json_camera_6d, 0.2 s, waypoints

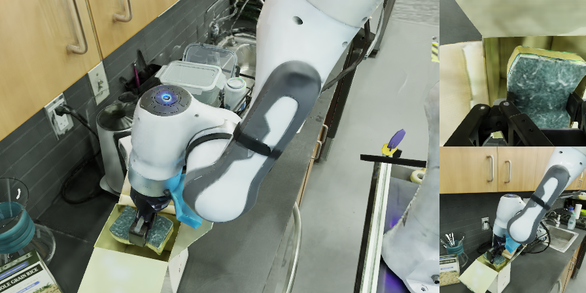R -149 168 739, -21 68 70, -23 66 -71, 58. Camera 801, 0 -72 -69
{"arm": {"position": [-0.149, 0.168, 0.739], "rotation": [0.949, 0.315, -0.015, -0.231, 0.662, -0.713], "gripper": 0.058}}

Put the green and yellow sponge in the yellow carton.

{"arm": {"position": [-0.162, 0.197, 0.767], "rotation": [0.958, 0.282, -0.046, -0.231, 0.669, -0.706], "gripper": 0.020}}
